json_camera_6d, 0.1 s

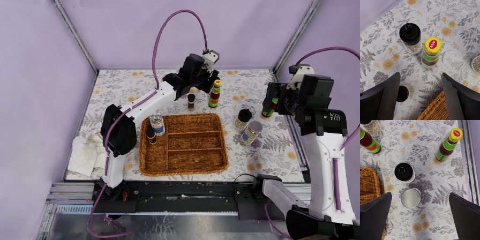R 360 -63 667, 10 -39 91, 99 8 -7, 85. L 121 -177 817, 60 -34 72, 74 58 -34, 60. Camera 855, -2 -50 -86
{"right": {"position": [0.360, -0.063, 0.667], "rotation": [0.046, -0.915, -0.400, 0.994, 0.082, -0.072], "gripper": 0.085}, "left": {"position": [0.121, -0.177, 0.817], "rotation": [0.303, -0.742, -0.598, 0.739, 0.579, -0.344], "gripper": 0.060}}

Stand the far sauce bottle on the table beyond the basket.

{"right": {"position": [0.360, -0.063, 0.667], "rotation": [0.046, -0.916, -0.398, 0.994, 0.082, -0.072], "gripper": 0.085}, "left": {"position": [0.146, -0.188, 0.823], "rotation": [0.274, -0.718, -0.640, 0.727, 0.590, -0.351], "gripper": 0.059}}
